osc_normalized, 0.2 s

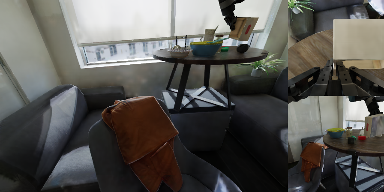R 707 -543 146, -21 -48 -86, -82 56 -12, 5. Camera 180 516 133, 78 -42 -46, -50 -86 -6

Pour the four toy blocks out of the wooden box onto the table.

[-0.070, -0.061, 0.003, 0.355, -0.222, -0.007, 1.00]
